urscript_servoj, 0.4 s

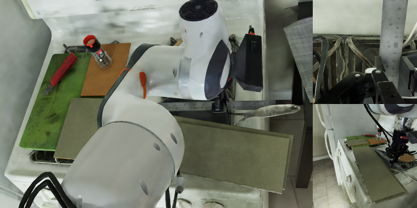R joints -18 10 -2 -113 0 122 -99, 555 -194 96, -2 -1 -100, -98 19 1, 26. Camera 109 -230 901, 50 22 -84, -5 -96 -28
servoj([-0.3061, 0.1688, -0.0276, -1.9701, -0.0061, 2.1346, -1.7286])
rq_move(180)

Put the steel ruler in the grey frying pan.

servoj([-0.3083, 0.1816, -0.0246, -1.9566, 0.0177, 2.1485, -1.7328])
rq_move(254)
